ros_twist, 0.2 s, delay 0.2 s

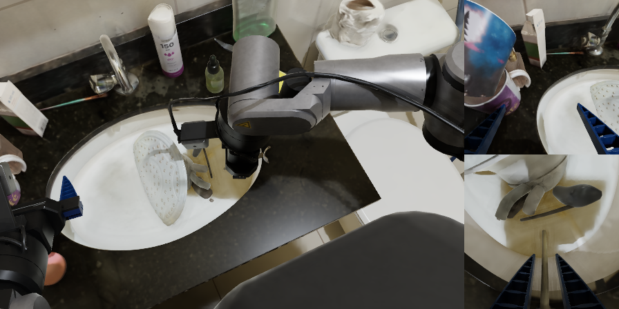R 392 -115 -23, 3 6 -100, 91 -41 0, 29. L 442 232 95, 81 -9 -58, -13 -99 -3, 101. Camera 136 19 739, 33 -15 -93, -41 -91 0

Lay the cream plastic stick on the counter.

right_twist: {linear: {x: -0.001, y: -0.001, z: -0.002}, angular: {x: 0.00, y: 0.01, z: 0.01}}
right_gripper: {position: 0.028}
left_twist: {linear: {x: 0.000, y: 0.000, z: 0.000}, angular: {x: 0.00, y: 0.00, z: 0.00}}
left_gripper: {position: 0.101}
